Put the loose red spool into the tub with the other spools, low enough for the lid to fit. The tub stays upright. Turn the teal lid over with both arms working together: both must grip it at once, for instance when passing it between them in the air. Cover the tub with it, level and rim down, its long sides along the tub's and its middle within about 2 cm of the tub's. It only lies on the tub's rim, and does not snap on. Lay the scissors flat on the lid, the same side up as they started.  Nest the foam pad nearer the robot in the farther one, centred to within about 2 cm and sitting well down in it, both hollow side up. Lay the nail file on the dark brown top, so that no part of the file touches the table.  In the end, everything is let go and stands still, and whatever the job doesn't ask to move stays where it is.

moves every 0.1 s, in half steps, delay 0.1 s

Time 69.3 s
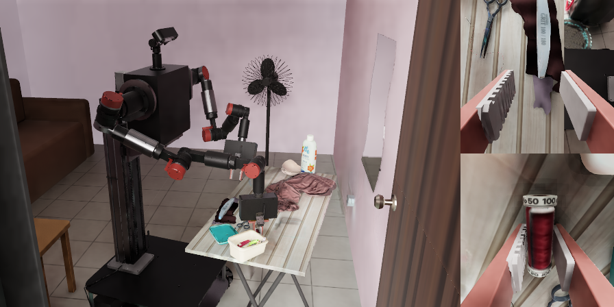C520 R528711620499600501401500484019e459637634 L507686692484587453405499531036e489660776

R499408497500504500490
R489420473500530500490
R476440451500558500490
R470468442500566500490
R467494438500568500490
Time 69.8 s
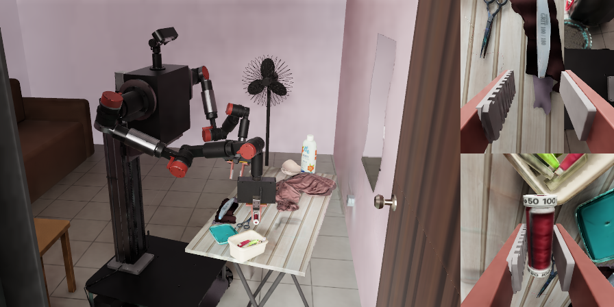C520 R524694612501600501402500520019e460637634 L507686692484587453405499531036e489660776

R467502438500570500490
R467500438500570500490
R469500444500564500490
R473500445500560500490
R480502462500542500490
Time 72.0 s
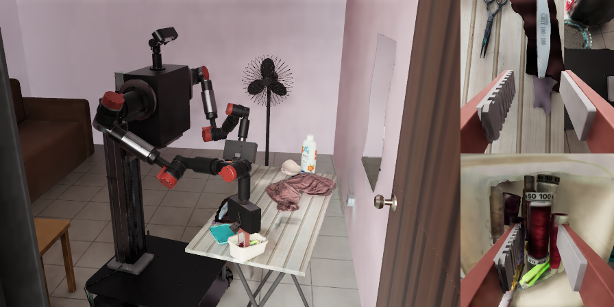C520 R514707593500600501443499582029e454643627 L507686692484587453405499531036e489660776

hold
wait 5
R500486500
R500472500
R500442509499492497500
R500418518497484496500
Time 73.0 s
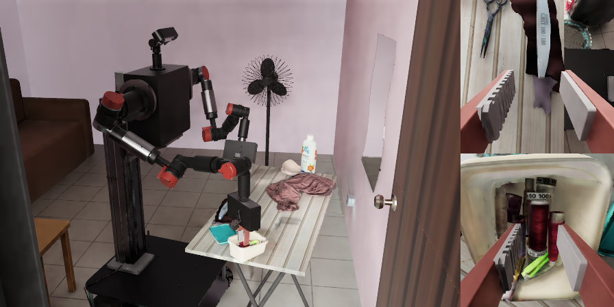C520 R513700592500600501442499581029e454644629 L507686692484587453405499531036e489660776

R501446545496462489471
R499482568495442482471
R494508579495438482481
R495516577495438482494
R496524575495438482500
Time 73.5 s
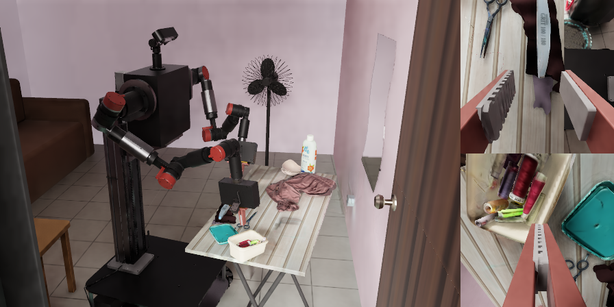C520 R513693609516599500410514542000e447651639 L507686692484587453405499531036e489660776

R496528573495436482500
R495532573495436482500
R495536568495438482500
R494540559496444485500
R496540551496448485500
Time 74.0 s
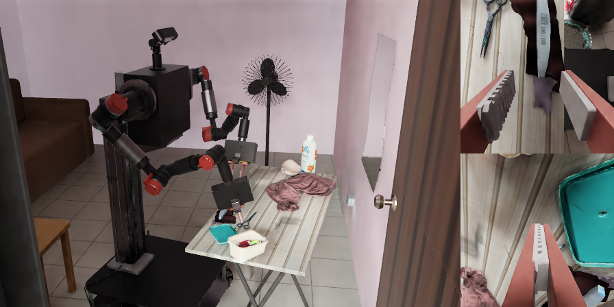C520 R513703630531594511408533478000e433662647 L507686692484587453405499531036e489660776

R496528536498464490500
R497518521498482495500
R500508509499492497500
hold
hold
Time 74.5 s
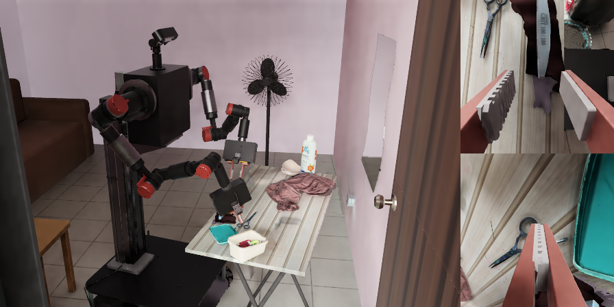C520 R512706634533593514413536466000e428666648 L507686692484587453405499531036e489660776

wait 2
R496512494
R493524490500498500500
R493532490
R494536493
R489528495500498500500
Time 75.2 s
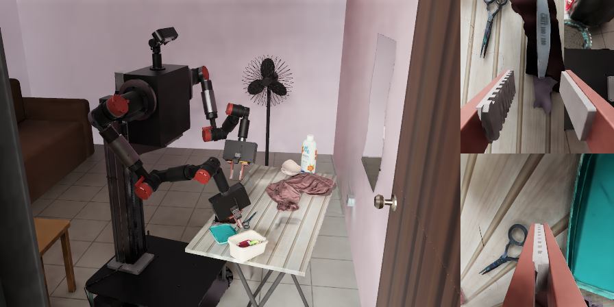C520 R511713632533593514414536465000e425667646 L507686692484587453405499531036e489660776

R483516494500496500500
R466506488500492500500
R453502482500490500500
R444502478500490500500
R440502476500488500500
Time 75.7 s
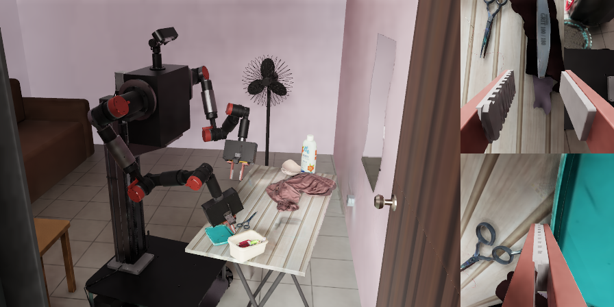C520 R502715628532593517417536458000e418670644 L507686692484587453405499531036e489660776

R441502475500488500500
R442500473500488500500
R442500473500488500500
R441502470499488502500
R454502476499490502500
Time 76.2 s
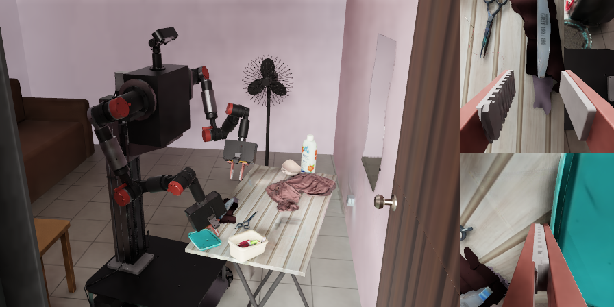C520 R485715620530593520423536448000e409673639 L507686692484587453405499531036e489660776

R468500483
R485500491
R496502498
hold
hold
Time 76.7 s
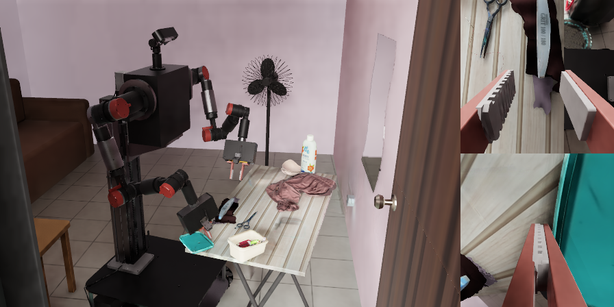C520 R482715618529593521423536447000e406674637 L507686692484587453405499531036e489660776

R505488503500498500500
R511476505
R517446510503500495500
R520420514504502491500
R495404502511510472540
R470392493519516454540
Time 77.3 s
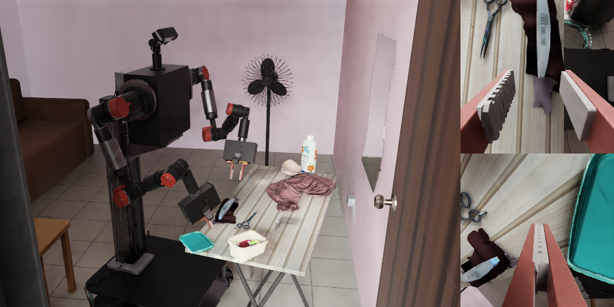C520 R484697620541588524427548451009e406673639 L507686692484587453405499531036e489660776

R441414485525518447539
R426432479525520443527
R410476475525522446515
R397512474525520446500
R409552477528522445500
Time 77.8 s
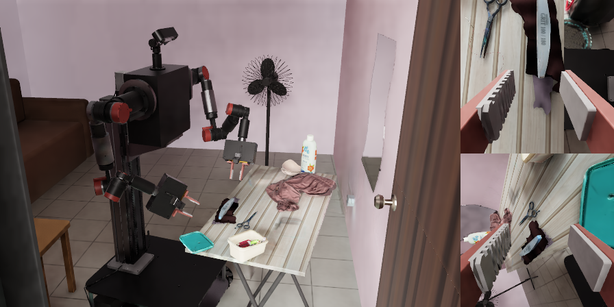C520 R463684614583548529458588476048e387672653 L507686692484587453405499531036e489660776

R430580480528522445500
R449584487525520452500
R461578488522516457500
R475554493515510472500
R487532494508506484500
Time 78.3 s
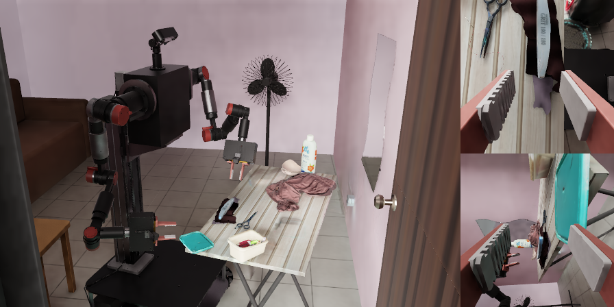C520 R449705611598504519496600499048e379670659 L507686692484587453405499531036e489660776

R495514497503502493500
hold
hold
hold
R505512503
R510524507498502499500
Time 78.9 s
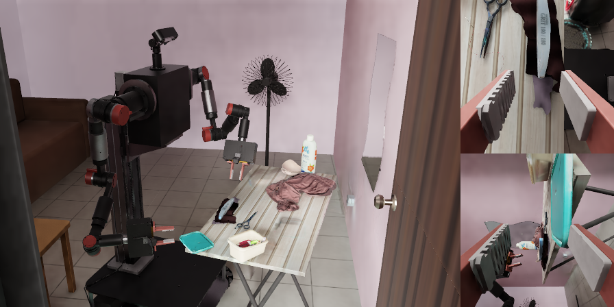C520 R449707610598500518500600501048e379671656 L507686692484587453405499531036e489660776

R522532510
R530538512
R534522512
R538504509
R534500507
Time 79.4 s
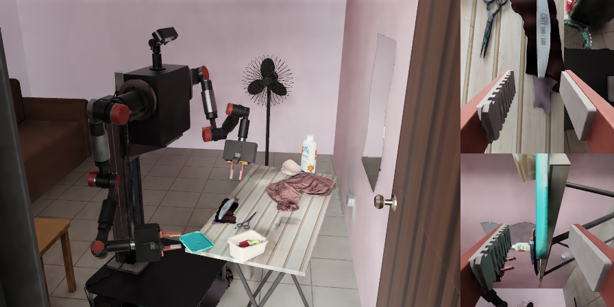C520 R458714613598500517500600499048e382671656 L507686692484587453405499531036e489660776

R529500505
R514500502500502500460
R504500502500502500460
R502500501500500500462
R500500500500500500475
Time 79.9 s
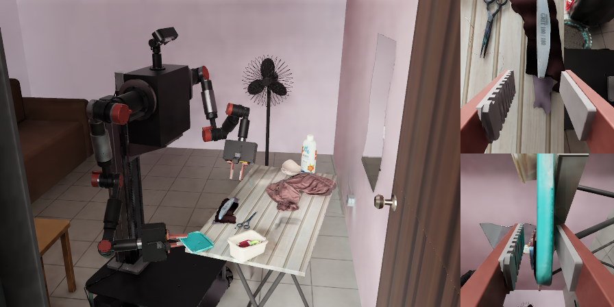C520 R461714613599500517500600500013e385671657 L507686692484587453405499531036e489660776

R500500500500500500487
R500500500500500500491
R500500500500500500491
R500500500500500500491
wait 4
R500486500 L504496491494504493512
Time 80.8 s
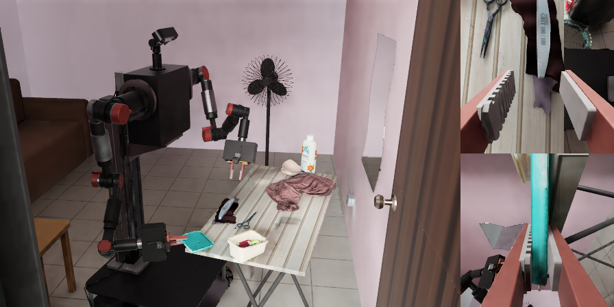C520 R461713613599500517500600499009e385671658 L507686692485587453405501532040e488661778

R500472500 L508492484486508487512
R500442500 L513484468473514472505
R500416500 L519480456464520459500
R505400503 L519478449460524454500
R511394505500498500491 L521474446457526451500
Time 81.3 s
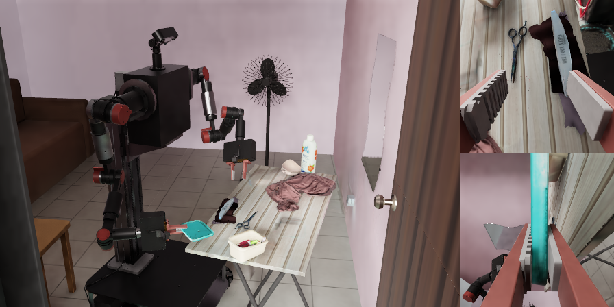C520 R462695612599500517500600500009e386669663 L511681682499573432417537541048e487665785

R542406513500492500491 L521474446455526450500
R568418521498488499491 L521474446455526450500
R592442525498486499491 L521474446455526450500
R606466528500484500491 L521474446454526452500
R612476530500482500491 L523472447454526452500
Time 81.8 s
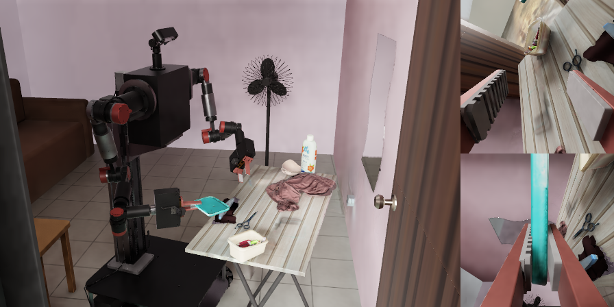C520 R481677619596500528500600501009e393669666 L517673666505534406459586529048e491666798

R614482531498482499491 L523470447455526450500e618434522
R604484527500484500491 L520470439462520454500e646390485
R553490514500492500491 L519482465483506479500
R510496502 L505492494496502494500e532468493
L500498500e514486498
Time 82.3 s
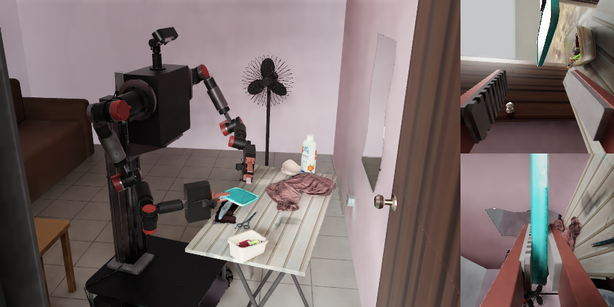C520 R501673624593500538500600501009e405669661 L521667655499509400491599509048e511654800

Le516484499
Le519482498
Le519482498
Le517482497
Le519482498
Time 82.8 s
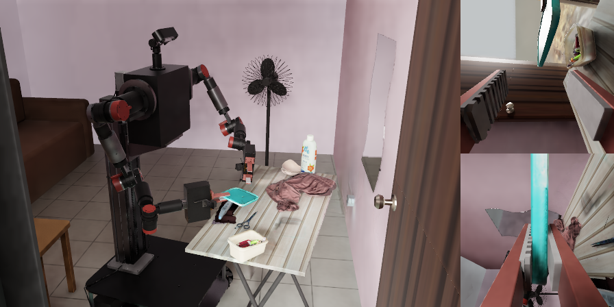C520 R501673624593500538500600501009e405669661 L520667655499509400491599509048e509655799

L492504489498500499500
L483508481495500496500
L470514466493500492500
L461520455491498491500
L461518451490500493500
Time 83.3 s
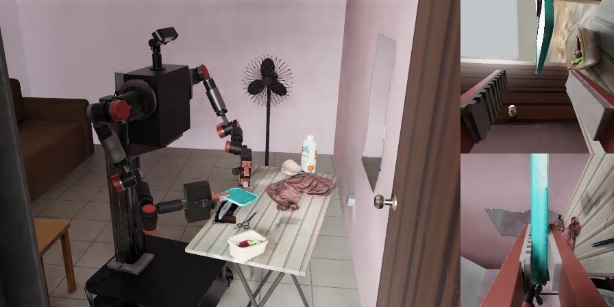C520 R501673624593500538500600501009e405669661 L515671648500505400496600505048e505657793

L464516450492500494500
L475510451494500493500
L489502453
L495498463
L498498471
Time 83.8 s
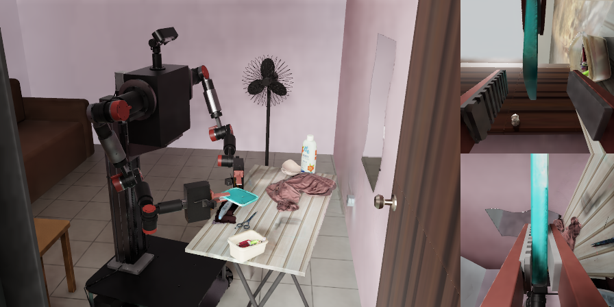C520 R501673624593500538500600501009e405669661 L510674635501501400499600501048e497658780

L499498484500500500460
L498498495500500500460
L500500500500500500462
L500498500500500500474
L500500500500500500487
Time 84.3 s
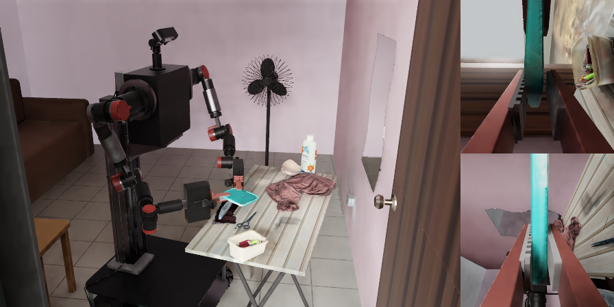C520 R501674624593500538500600501009e405669661 L510673634501501400499600501010e496657777

L500502500500500500491
L500498500500500500492
L500500500500500500492
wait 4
R500500500500500500533
R500500500500500500533
R500500500500500500525
R500500500500500500513
